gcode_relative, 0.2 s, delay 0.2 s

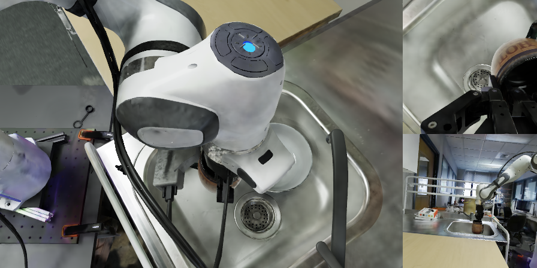R 492 -65 59, 0 -11 -99, 6 99 -11, 9. Camera 452 -216 627, 0 40 -92, 100 1 0

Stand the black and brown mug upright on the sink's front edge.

G91 G1 X-23.9 Y36.5 Z4.2 A-0.1 B0.1 C-0.1 S0.0
